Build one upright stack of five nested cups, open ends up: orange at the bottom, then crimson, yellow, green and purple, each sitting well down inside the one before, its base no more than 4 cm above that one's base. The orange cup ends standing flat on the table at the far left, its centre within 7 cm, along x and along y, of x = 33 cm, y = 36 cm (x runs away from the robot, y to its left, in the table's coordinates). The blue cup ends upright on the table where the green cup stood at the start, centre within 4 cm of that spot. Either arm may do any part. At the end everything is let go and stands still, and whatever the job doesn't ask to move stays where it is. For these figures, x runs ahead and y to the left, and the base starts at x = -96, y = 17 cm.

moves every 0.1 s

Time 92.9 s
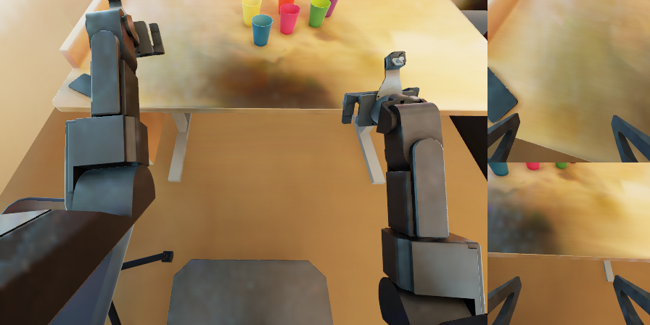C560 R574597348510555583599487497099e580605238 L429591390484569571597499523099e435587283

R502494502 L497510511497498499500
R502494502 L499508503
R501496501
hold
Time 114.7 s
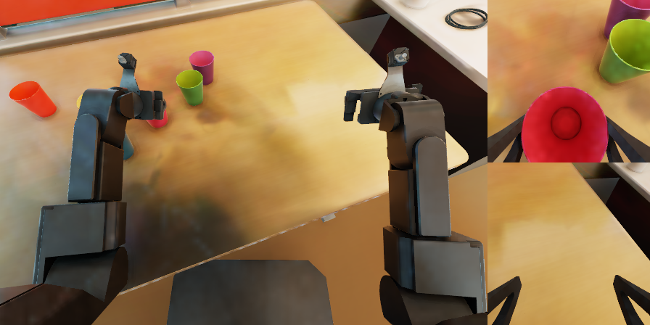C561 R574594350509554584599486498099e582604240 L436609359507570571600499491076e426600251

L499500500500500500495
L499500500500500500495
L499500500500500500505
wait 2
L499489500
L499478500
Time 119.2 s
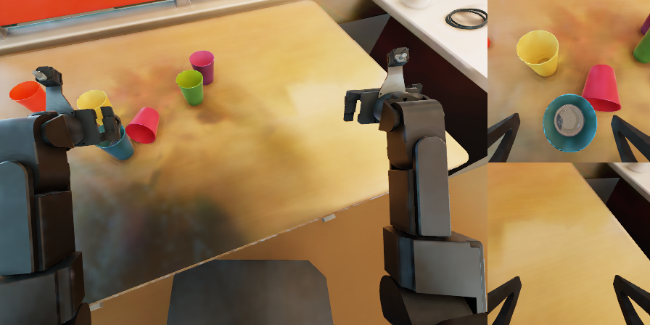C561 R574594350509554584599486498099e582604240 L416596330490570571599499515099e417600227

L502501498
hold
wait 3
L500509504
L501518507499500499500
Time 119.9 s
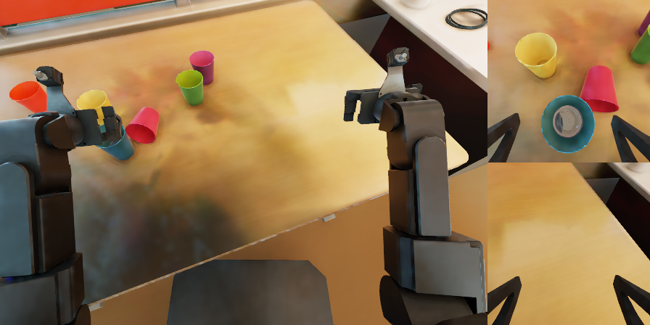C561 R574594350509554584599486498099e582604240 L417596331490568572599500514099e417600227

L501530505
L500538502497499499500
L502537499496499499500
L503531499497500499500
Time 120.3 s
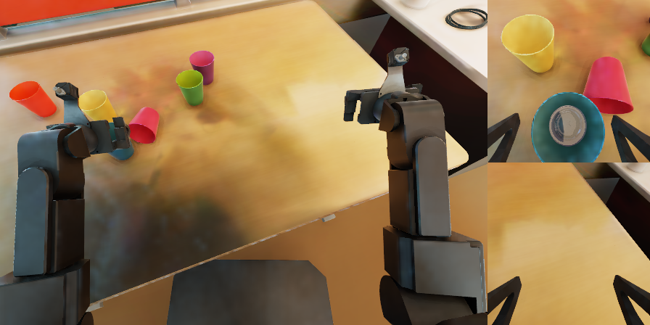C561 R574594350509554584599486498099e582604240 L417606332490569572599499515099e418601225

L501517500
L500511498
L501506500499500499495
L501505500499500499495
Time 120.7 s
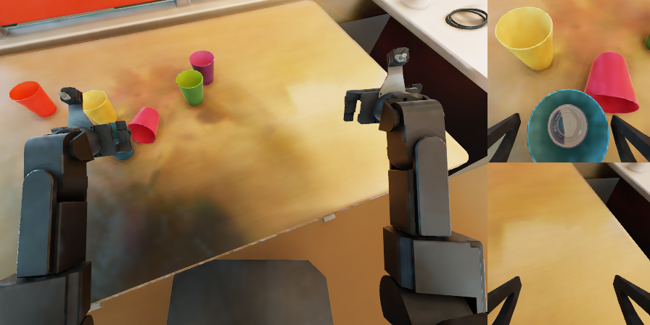C561 R574594350509554584599486498099e582604240 L417608332490569571599500515098e418601224

L501505500499499499490
L501504500499499499490
L500502501500500500490
L499500501500500500490
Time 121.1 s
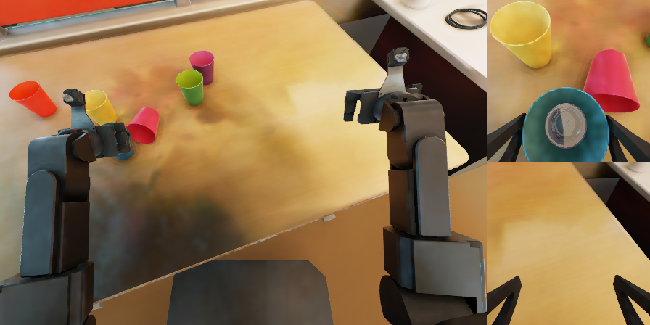C561 R574594350509554584599486498099e582604240 L417609332490570571599499515081e419602224

L499500500500500500490
L499499501500500500490
L499499501500500500490
L499500500500500500495
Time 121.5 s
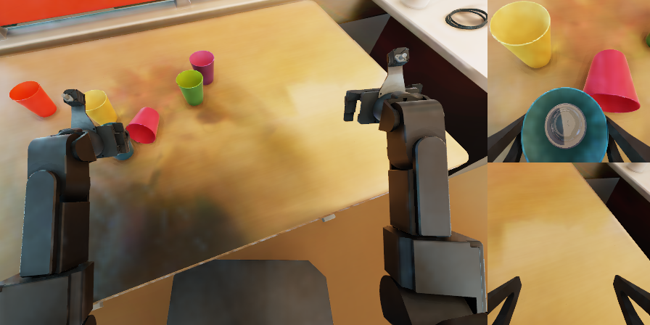C561 R574594350509554584599486498099e582604240 L417609332490570571599499515076e419602224

L500501500500500500495
L500500500500500500495
L500500500500500500505
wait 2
L499492501
L499483501
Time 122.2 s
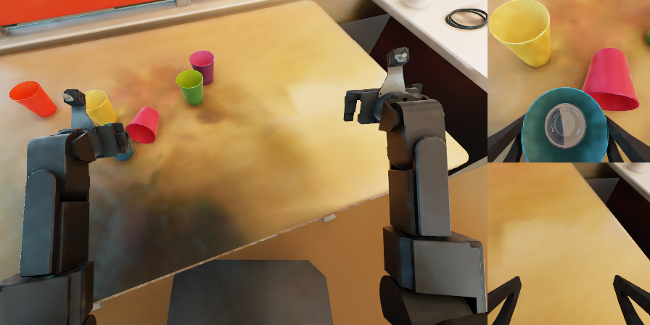C561 R574594350509554584599486498099e582604240 L417609332490571570599499515076e419602224

L493477500
L486473499503499501500
L473474496504496502500
L466479494504494501500
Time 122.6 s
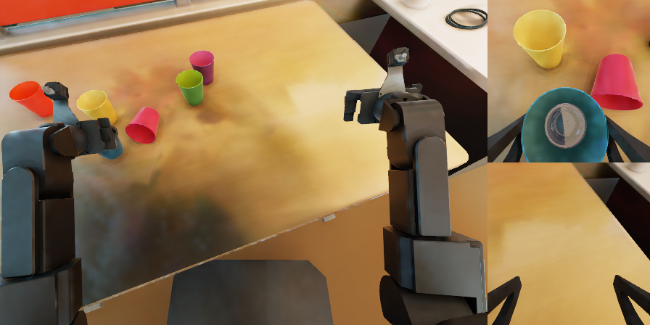C561 R574594350509554584599486498099e582604240 L411604330489572569598499518076e416600224

L461488489502492501500
L459493487501491501500
L465504486500492501500
L469508489500494501500
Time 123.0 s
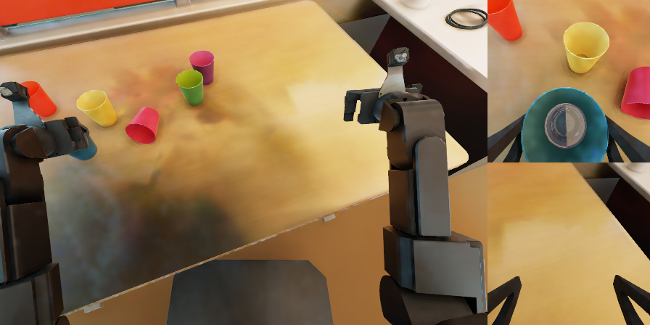C561 R574594350509554584599486498099e582604240 L398601326481570569596499528076e413598221

L479516492499496500500e493496488
L486519494
L494518496
L498516498
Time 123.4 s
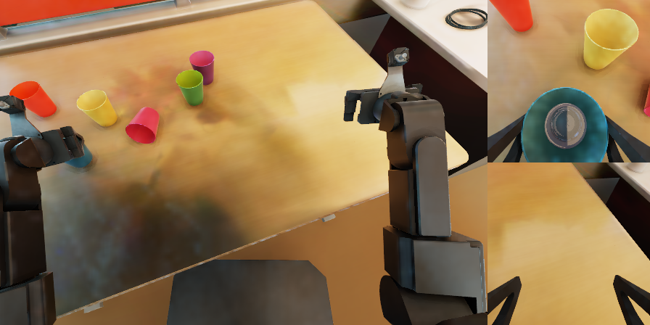C561 R574594350509554584599486498099e582604240 L392607325478570568595499531076e411597218

L500509499
L501504499
L502502499500500500524
L502502499500500500524
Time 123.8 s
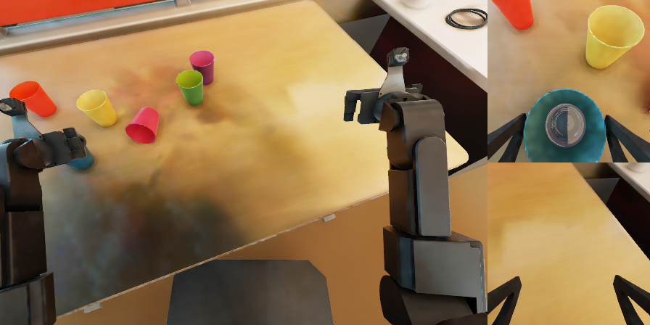C561 R574594350509554584599486498099e582604240 L392608325478570568595499531083e411597218

L503502499500501500516
L503502499
L502502499
L502501499
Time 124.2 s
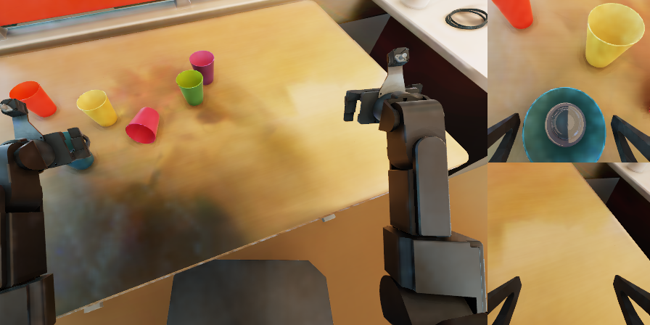C561 R574594350509554584599486498099e582604240 L392609324478571567595500531098e411597217

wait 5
L500489500
L499478501
L499462504501502503500
L497451506502504505500
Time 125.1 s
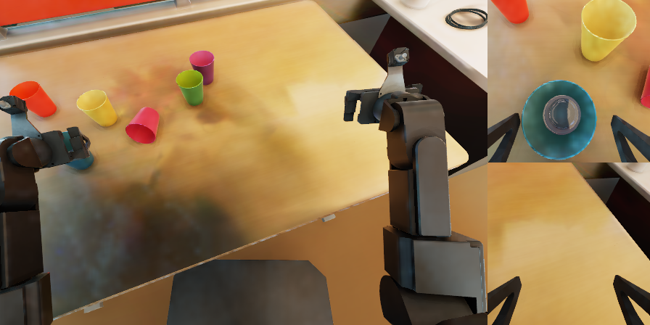C561 R574594350509554584599486498099e582604240 L394604323481574564596500529098e409596218

L499452509501513512500
L503463509498520519500
L508477508494525523500
L512482509493528524500e451457508
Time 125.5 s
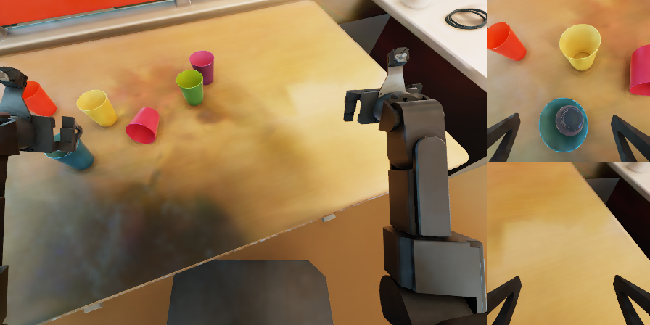C561 R574594350509554584599486498099e582604240 L397593326483573566597524498098e396586221

L513486510493530525500e451452511
L511487509493531527500
L513492509493531526500
L511491512494530525500
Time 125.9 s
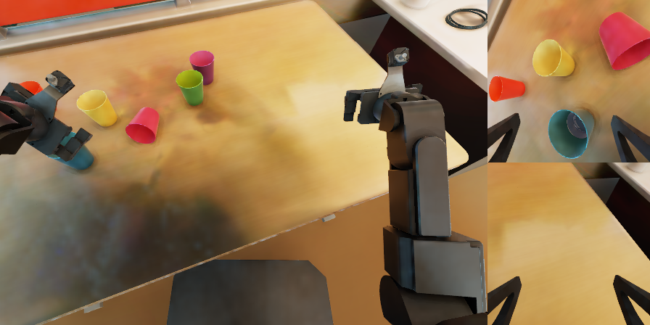C561 R574594350509554584599486498099e582604240 L406591328489575565571552453098e380569226

L508490512495530526500
L507493512495530526500
L507494511495530525500
L507493512496530524500
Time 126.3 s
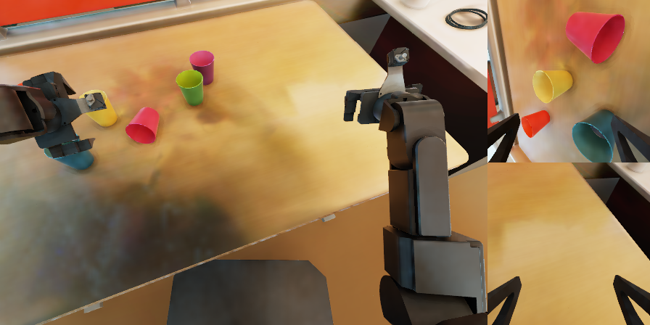C561 R574594350509554584599486498099e582604240 L412590331493577564520564426098e374556237

L506493512497530524500
L507493512498530524500
L509494511498530524500
L511494510498531523500
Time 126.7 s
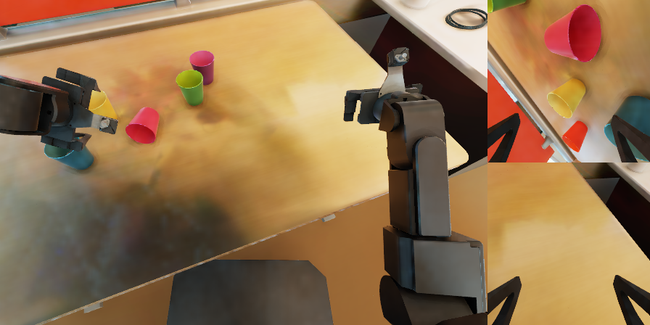C561 R574594350509554584599486498099e582604240 L415591335494578563470559425098e373550246

L514494509498532523500
L515495508499532523500
L516498507499533523500
L515502505498533523500
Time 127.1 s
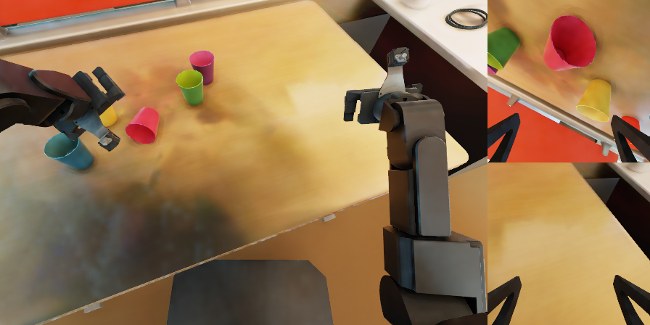C561 R574594350509554584599486498099e582604240 L423592339499578562418535454098e373537260

L513506504498533523500
L512509505499533523500
L508514503499528520500
L506515505500524517500
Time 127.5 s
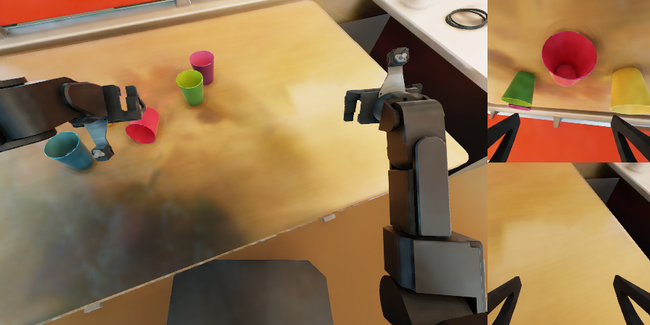C561 R574594350509554584599486498099e582604240 L429596340504579561400507498098e376528268

L503516507500514511500
L504516508500504504500
L503508508
L500502505
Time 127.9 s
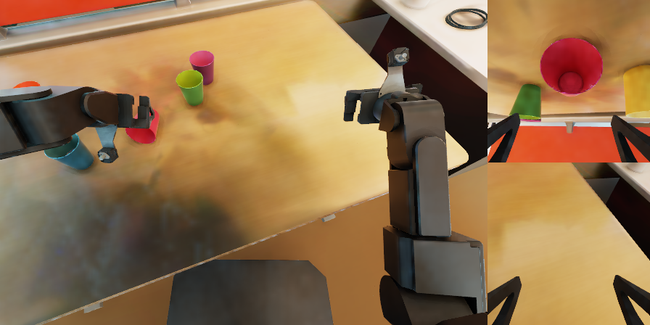C561 R574594350509554584599486498099e582604240 L432601342505580560400501506098e378528272

L496500502
L496500502
L496500502
L496499501
L497499501
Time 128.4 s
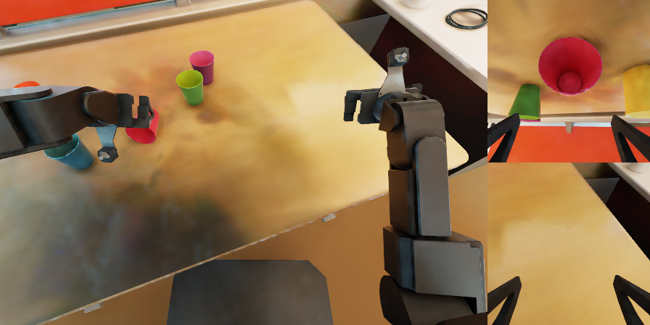C561 R574594350509554584599486498099e582604240 L432601342505580560400501506098e378528273

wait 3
L498509500
L497518500501499501500
L497530498
L500534498
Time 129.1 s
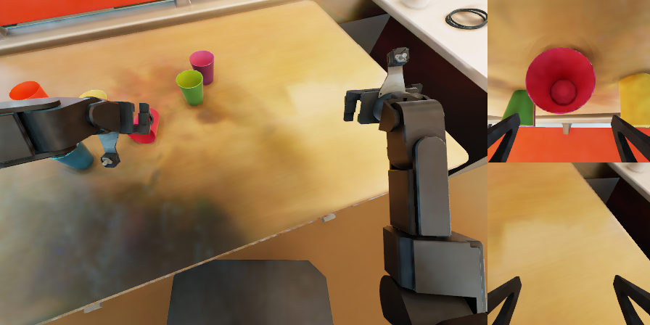C561 R574594350509554584599486498099e582604240 L429608343503579562400500505098e379531273

L503531500
L502527500
L502521500
L503517500
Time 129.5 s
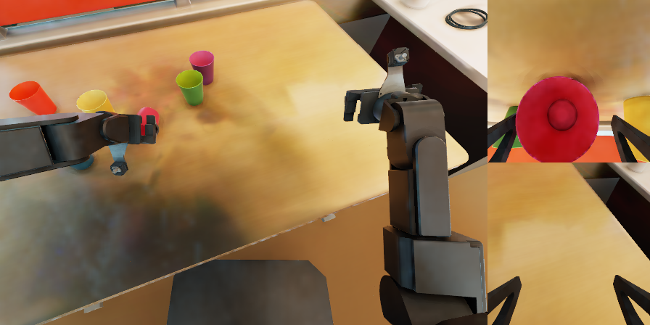C561 R574594350509554584599486498099e582604240 L429617343503579562400500505098e380536274

L504510500
L504505500
L505502500500500499495
L505501500500500499495
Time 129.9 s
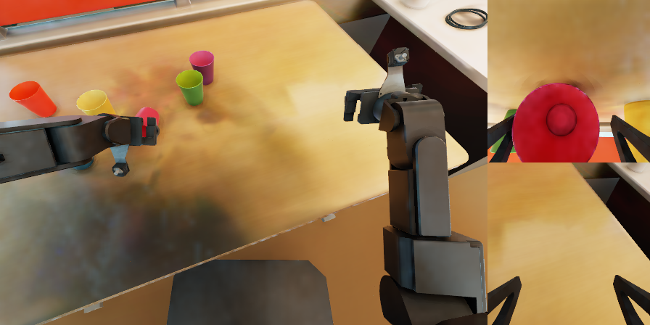C561 R574594350509554584599486498099e582604240 L429618343502579562400499504096e381537274

L505502499499500499490
L506502499499501499490
L505501500500501499490
L502501500500500500490
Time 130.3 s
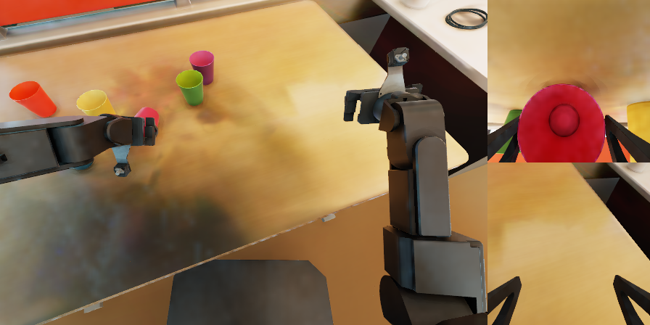C561 R574594350509554584599486498099e582604240 L430618343503579562400500505080e381537275

L501501499500500500490
L502500500500500500490
L501500499499500500490
L501500500500500500495
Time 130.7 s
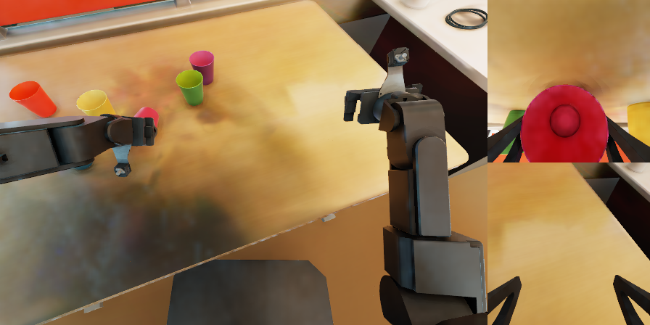C561 R574594350509554584599486498099e582604240 L430618343503579561400500505076e381537275

L500500500500500500495
L500500500500500500495
L500500500500500500505
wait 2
L500489501
L499478501
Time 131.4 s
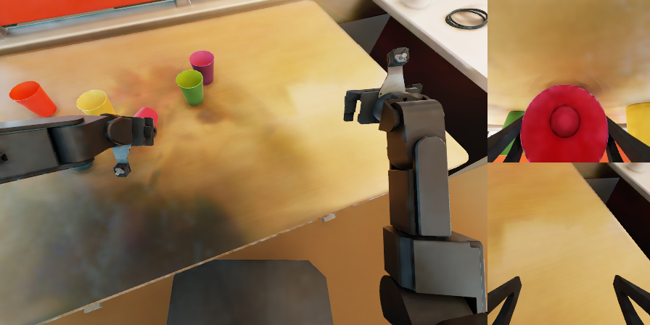C561 R574594350509554584599486498099e582604240 L430618342502580560400500505076e381537275

L499461501501496497500
L496448502502491495500
L495448505503481489500
L496454506503474484500
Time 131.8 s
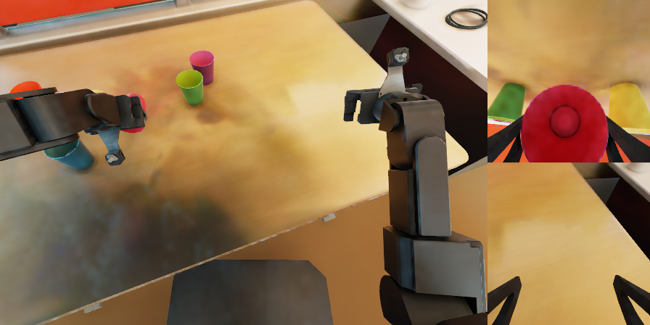C561 R574594350509554584599486498099e582604240 L428602342498581559402511482076e378533271

L493463508505472483500
L489474505503471483500
L484480507503471483500
L484481512506470482500
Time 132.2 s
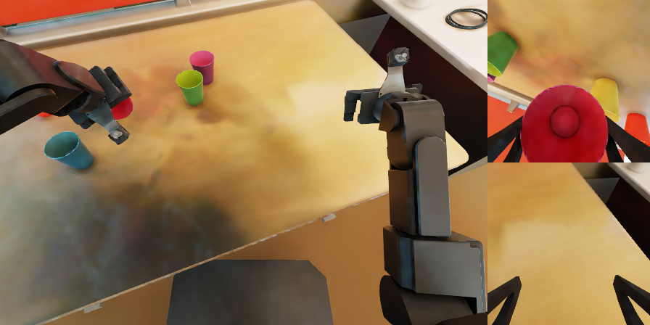C561 R574594350509554584599486498099e582604240 L424592344493580560423534446076e378542266

L478487511505468482500
L477492509504468482500
L477494510505468481500
L479496510506469480500e532558492
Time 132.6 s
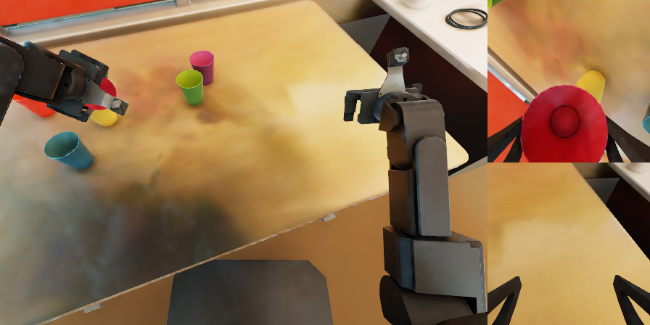C561 R574594350509554584599486498099e582604240 L416588347487578561463553424076e387565261

L479499507506469480500e531546494
L469498507506467483500
L473501506506467481500
L481503507506469479500e532529502
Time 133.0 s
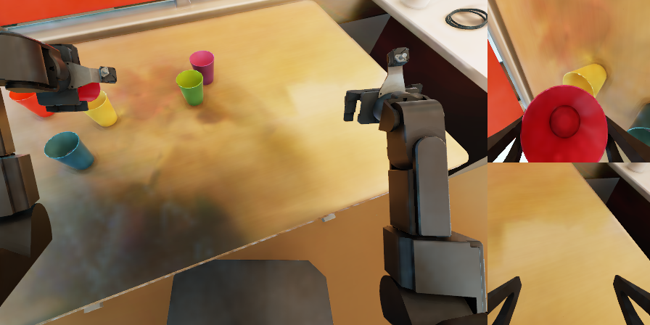C561 R574594350509554584599486498099e582604240 L408585350480576561514564425076e401582261

L481503506507470480500e515514497
L469501502505469485500
L473500502507469484500
L483501506509471482500e522514503
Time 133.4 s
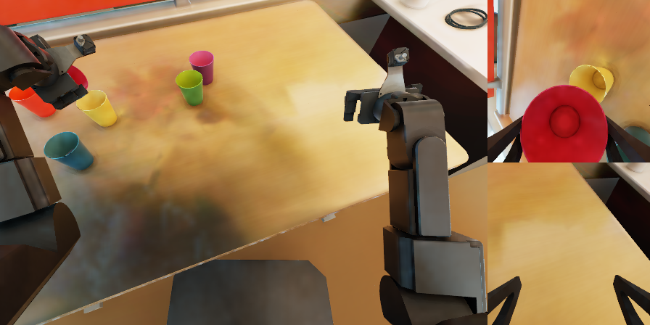C561 R574594350509554584599486498099e582604240 L399584352473576559559562448076e409588261

L481500506510471483500e522512505
L477498504510471484500
L479498506511472483500
L481497508512472483500
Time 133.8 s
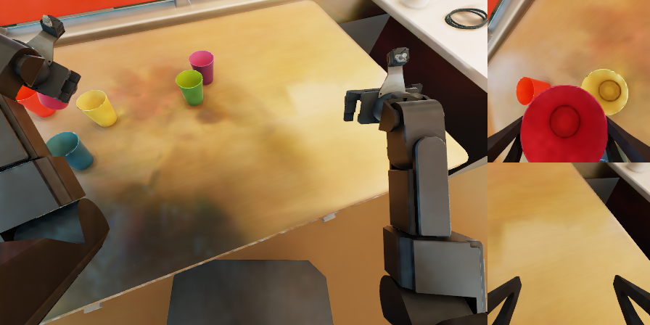C561 R574594350509554584599486498099e582604240 L390585353466575556587549488076e419592264

L478492510514472483500
L478492509514472484500
L476494509514472484500
L476494511514473483500
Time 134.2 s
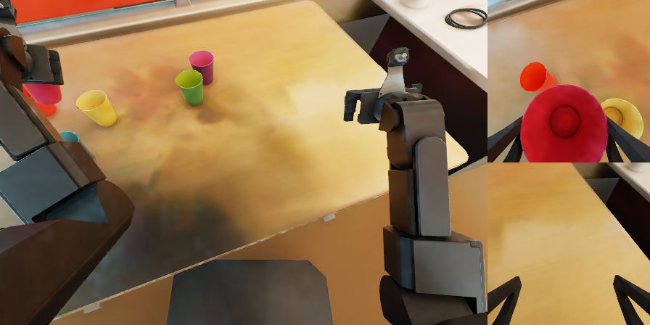C561 R574594350509554584599486498099e582604240 L381583356459572556591525534076e429592271

L475494511513474484500
L475494511513476486500e519486530
L481497509510483489500e515488524
L487499508508488491500
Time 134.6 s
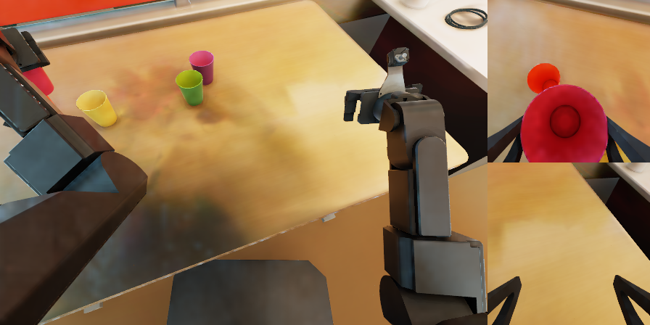C561 R574594350509554584599486498099e582604240 L372581360455571555579502562076e435588280

L491499504504494496500
L496499502
L498498502
L498498501
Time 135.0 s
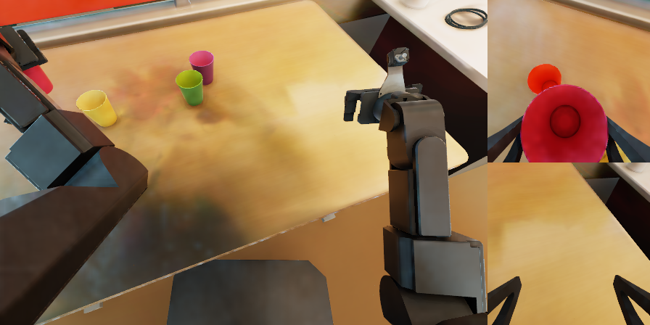C561 R574594350509554584599486498099e582604240 L371581360455571554577499564076e436587281

L498498501
L498497501
L499498501
hold
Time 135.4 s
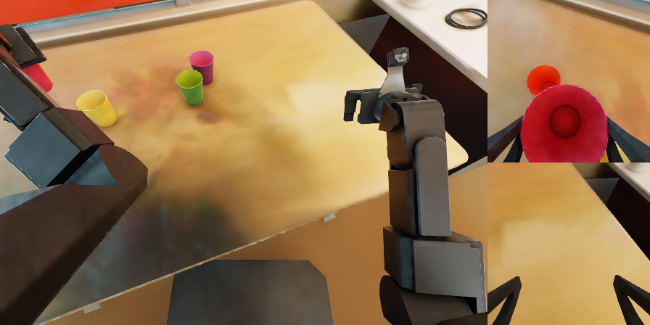C561 R574594350509554584599486498099e582604240 L371580361455571555577498564076e436587282

hold
hold
L490501503
L481501506
L467501509
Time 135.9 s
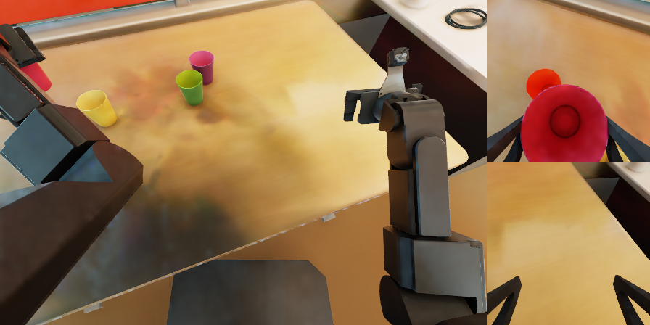C561 R574594350509554584599486498099e582604240 L367581363455570555577499564076e433585283

L458501510
L458506511
L463511511
L474516509
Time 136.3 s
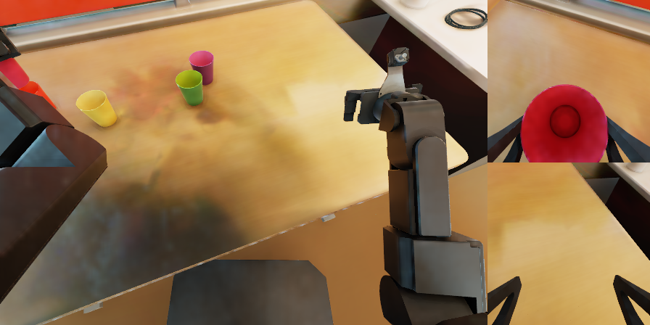C561 R574594350509554584599486498099e582604240 L351582367454570555576499565076e422578285

L482518506
L491522503
L496525501
L499530499499500499500
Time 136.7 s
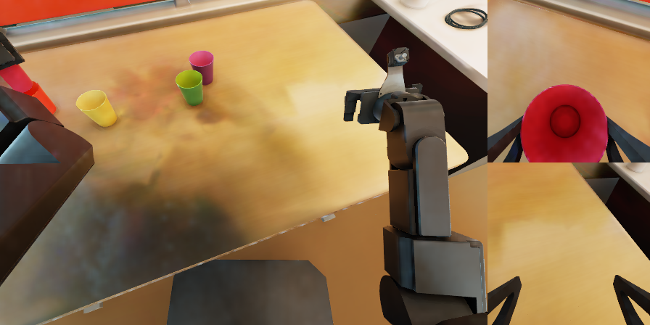C561 R574594350509554584599486498099e582604240 L348587369455570556577499564076e418576285

L499534497
L499537494
L500534494
L499525495
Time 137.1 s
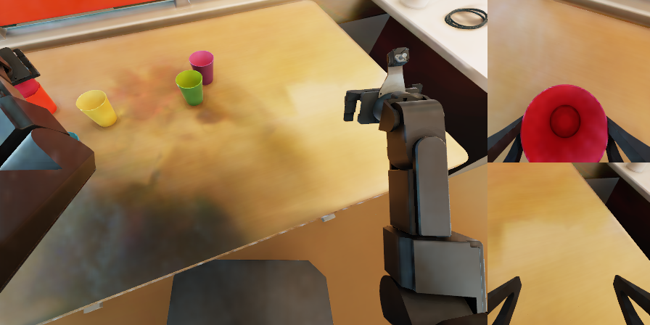C561 R574594350509554584599486498099e582604240 L348598370455570556577499564076e418578283

L498519495
L497513494499499500525
L497508494499499500525
L497506495499499500516
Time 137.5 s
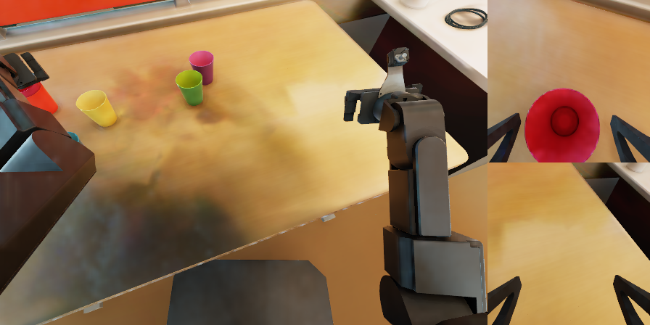C561 R574594350509554584599486498099e582604240 L349601370455570555577499564097e418579282

L497505495
L498505495
L498505495
L497504496
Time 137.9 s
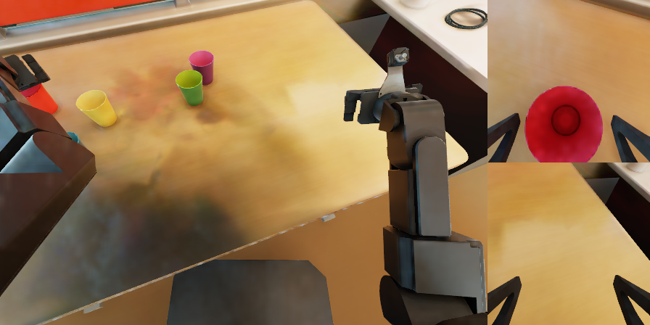C561 R574594350509554584599486498099e582604240 L348602369455570555577499564099e418579282

L498501498
hold
hold
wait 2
L503491496
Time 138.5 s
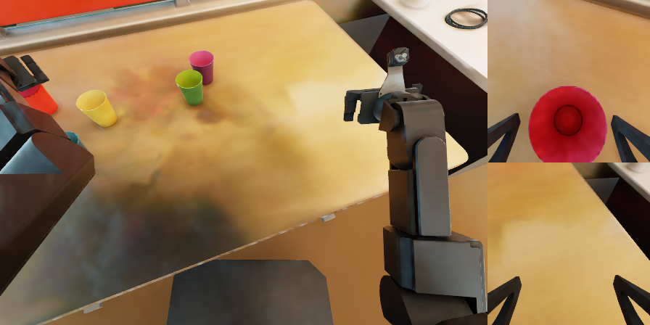C561 R574594350509554584599486498099e582604240 L348602368455571554576499565099e418579281

L506482493
L508472491
L515471494
L526481495502502501500
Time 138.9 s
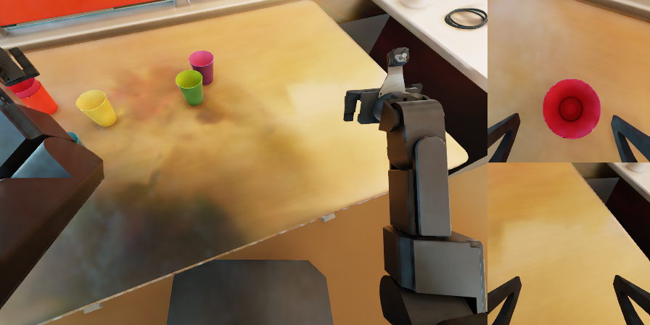C561 R574594350509554584599486498099e582604240 L350595364455572553576500565099e420581281

L534489495501503501500
L551500495501507500500
L563503495501511501500
L568505493501512501500
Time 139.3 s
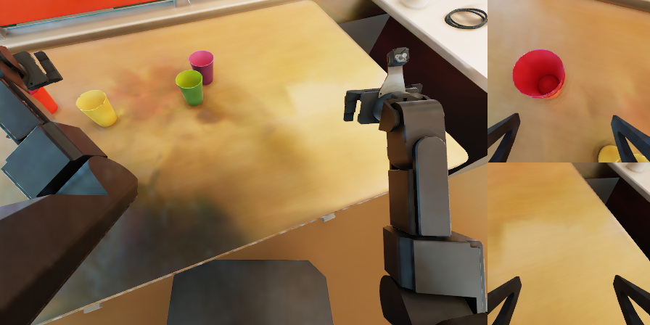C561 R574594350509554584599486498099e582604240 L370595361462572557583499556099e433590276

L569503493502513501500
L560500493502511501500e531520479
L554500493502509501500e526516481
L539499495501506502500
